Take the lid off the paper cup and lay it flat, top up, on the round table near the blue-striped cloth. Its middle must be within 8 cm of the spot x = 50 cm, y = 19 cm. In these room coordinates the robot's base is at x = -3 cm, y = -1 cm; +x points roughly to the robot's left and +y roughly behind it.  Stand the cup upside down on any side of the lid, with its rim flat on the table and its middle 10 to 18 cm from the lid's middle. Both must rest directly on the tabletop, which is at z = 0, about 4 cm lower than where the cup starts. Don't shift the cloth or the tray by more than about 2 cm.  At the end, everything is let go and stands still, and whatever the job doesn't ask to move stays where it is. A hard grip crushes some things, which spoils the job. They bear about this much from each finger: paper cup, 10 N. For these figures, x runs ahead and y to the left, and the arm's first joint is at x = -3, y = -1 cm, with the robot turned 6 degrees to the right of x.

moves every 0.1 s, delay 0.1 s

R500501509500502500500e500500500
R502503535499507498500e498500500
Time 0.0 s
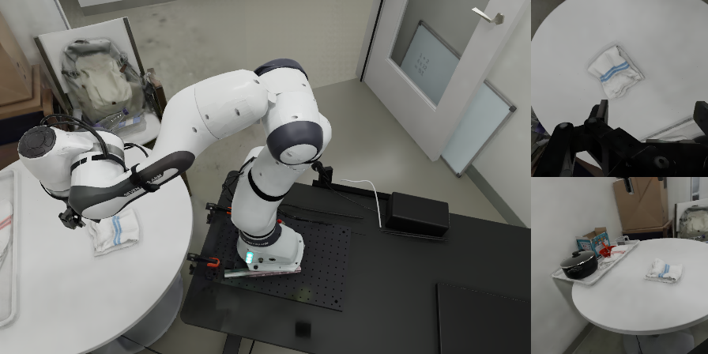C554 R387716379489598517467513406088e512629384

R507507574498516496500e496499501
R520512618497525494500e495499501
R519510598498520494500e496499501
R538514615496524493500e497499501
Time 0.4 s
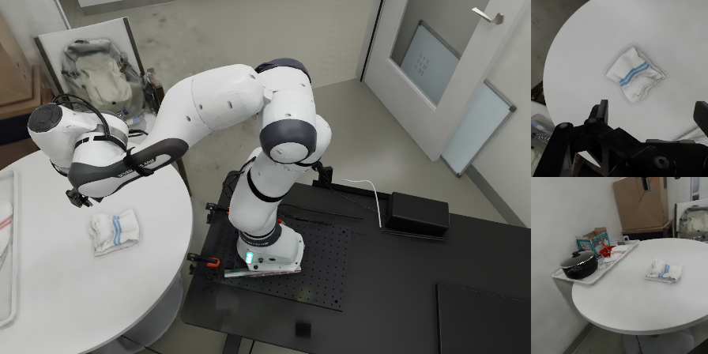C554 R390719405496599515449511414088e510629384

R564518629494530492500e498500500
R556514600495524493500e500500500
R582519611492529493500e502500499
R611523610490535493500e504501498
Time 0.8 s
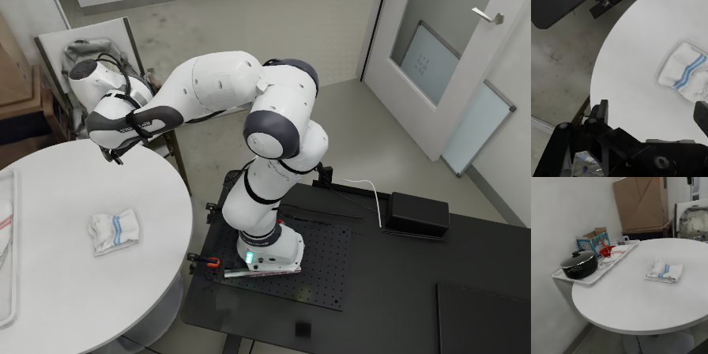C554 R407724439506600508427510432088e509628385

R592518581492527494500e504501497
R616522575489530495500e506502495
R634525558487534497500e508502493
R605519538490526498500e507502493
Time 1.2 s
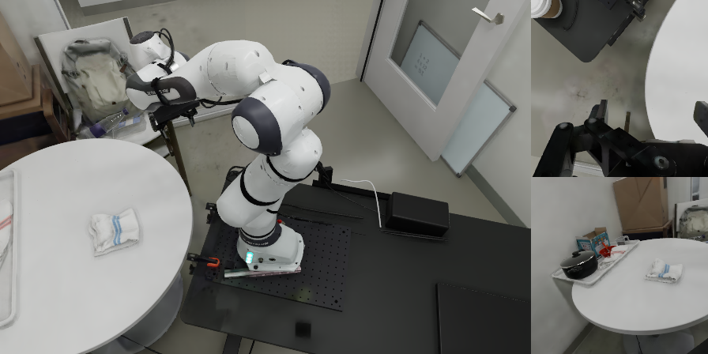C554 R441732466512599493409508460088e510628385

R618522525488528500500e509503490
R620522507487530501500e509503487
R626524493486532502500e509504484
R616523482487530504500e509504482
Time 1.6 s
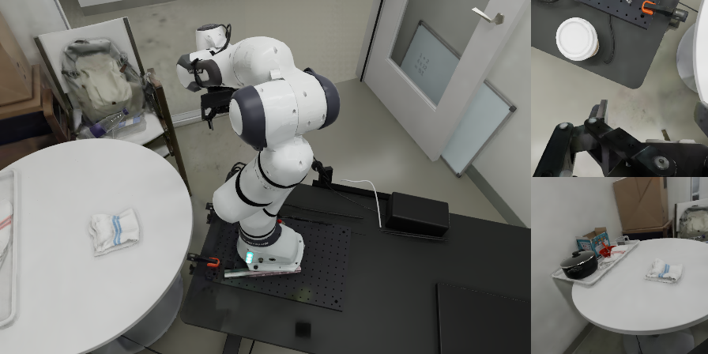C554 R478740473506597476400504492088e511629384

R590518475490524504500e507504482
R557510477494516503500e505503484
R527503483497508501500e504503487
R509498490
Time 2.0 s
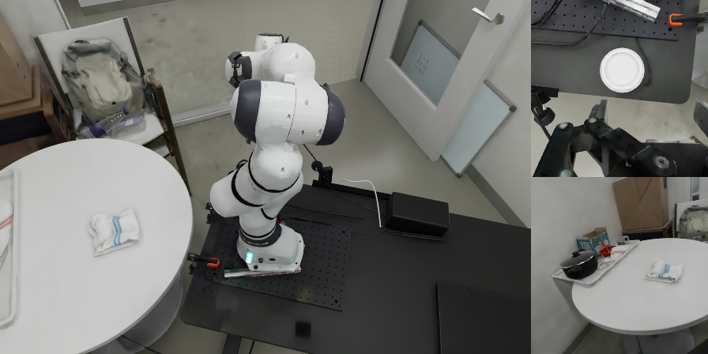C554 R501746467495594467401500514088e512629382

R503497493
R502496494
R502496494
R502496495
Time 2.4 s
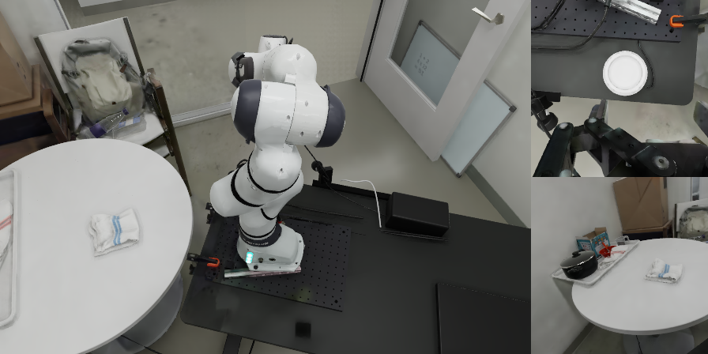C554 R502746467495594467401500515088e512629381

R502496496
R501497497
R501498498
hold
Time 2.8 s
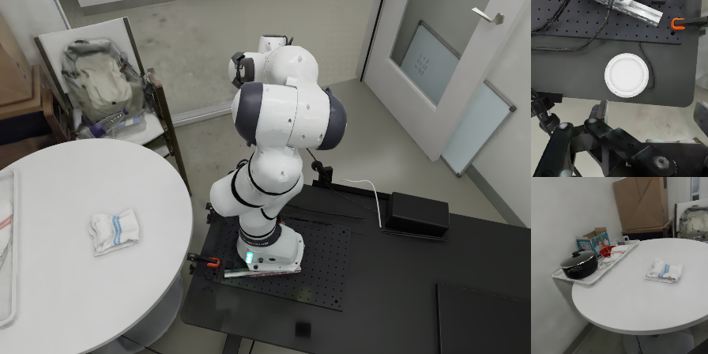C554 R502745466495594467401500514088e513630380

hold
hold
hold
hold
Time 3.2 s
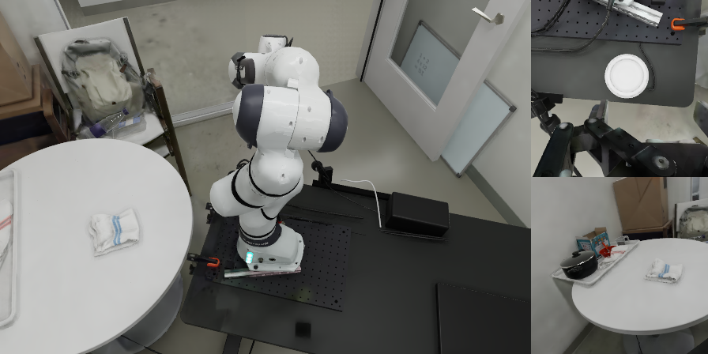C554 R502745466495594467401500514088e513630378

R502515495503500500500
R504529490506500499500
R504533489508500500500
R503538486509500500500
R503540486511501501500
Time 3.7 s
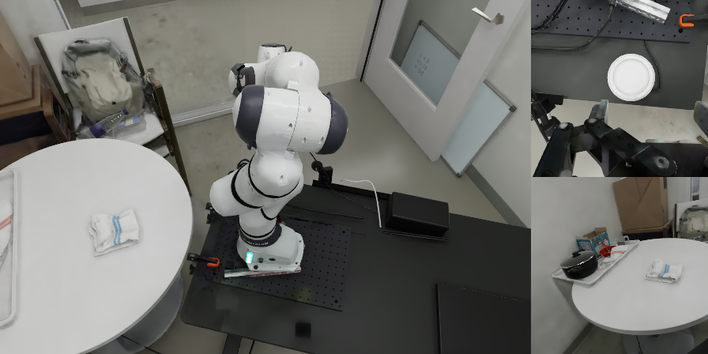C554 R503753463498596471401502514088e513630377

R503534488511501501500
R503536487511501501500
R503537487512501501500
R502533489510501501500
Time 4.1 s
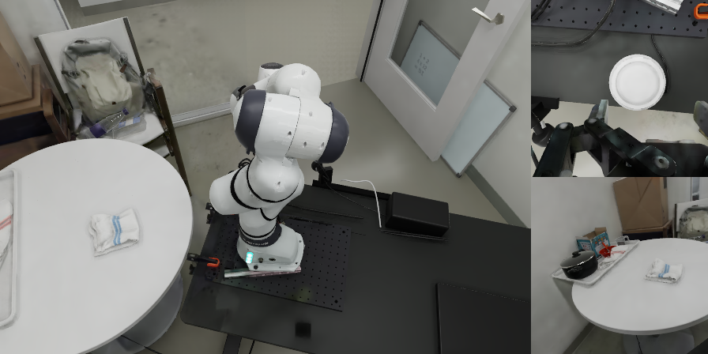C554 R505764459499598480401502514088e513631374

R502532490508501501500
R501529494507501501500
R502524497505501501500
R503523499503501500500
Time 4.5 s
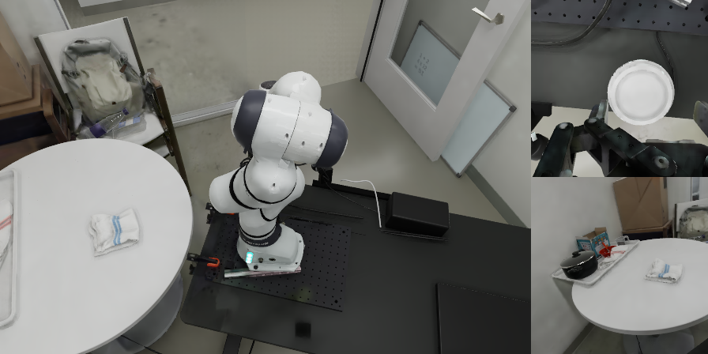C554 R504773455499599487401500514088e513631374

R503520502
R501518504
R500514504
R501513503
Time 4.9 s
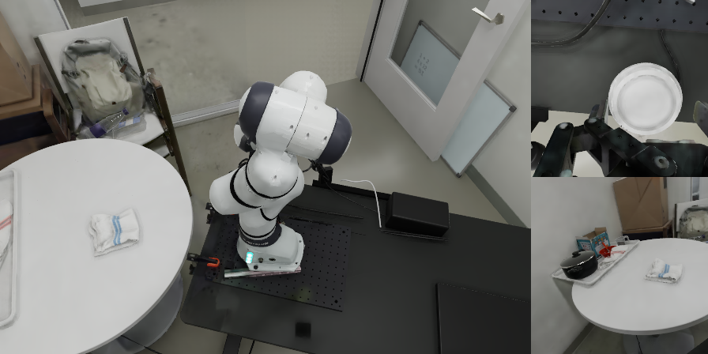C554 R505777455498599488401500514088e515631378

R501513503
R501512504
R502512504
R502513504
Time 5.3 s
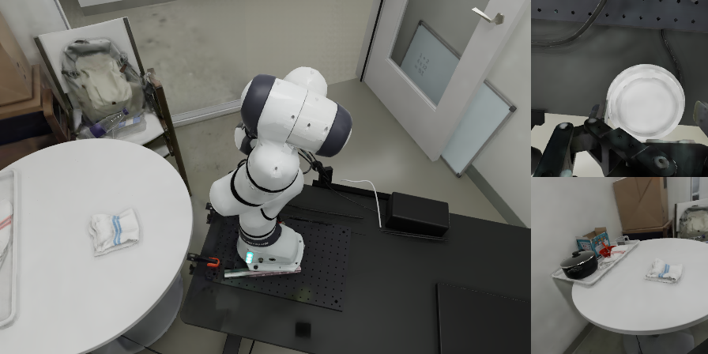C554 R504780455498599488401500514088e515630382

R503511503
R503508503
R503506504
R503504504
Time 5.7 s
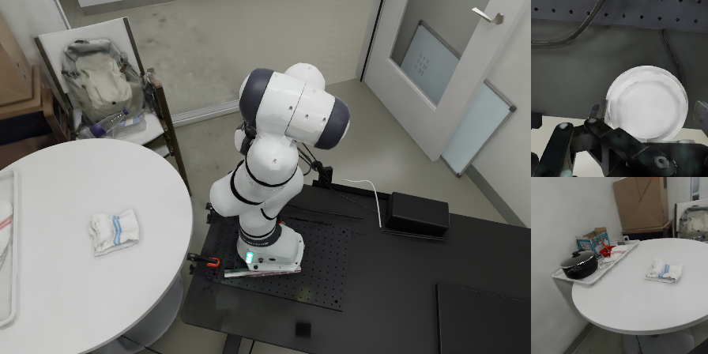C554 R504782454498599488401500514088e515629385

R503503505
R503503505
R503502504
R503501503
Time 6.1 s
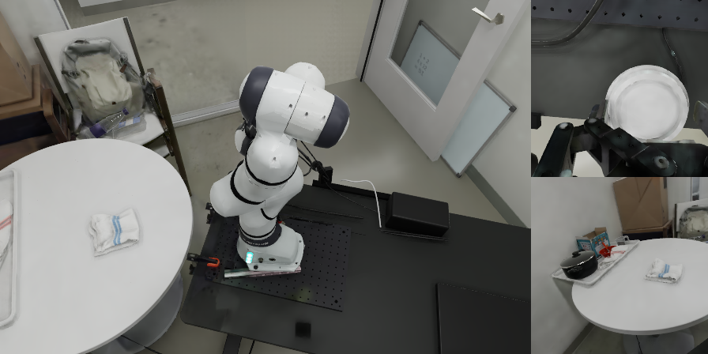C554 R505782455498599488401500515088e515629386

R502500503
R501500502
hold
hold
